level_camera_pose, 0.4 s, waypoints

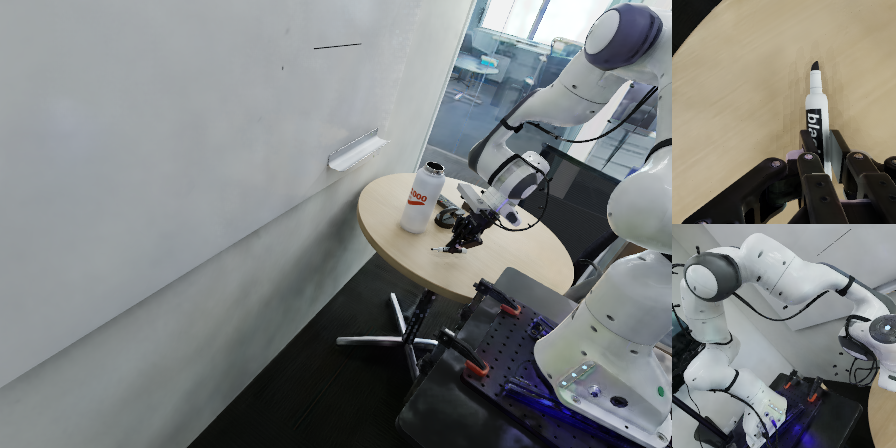R 487 645 929, -40 91 -7, -13 2 99, 16. Camera 685, 11 56 82, 98 -19 0
R622661482460591493487502599016

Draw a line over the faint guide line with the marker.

R621662484460591494487501599000
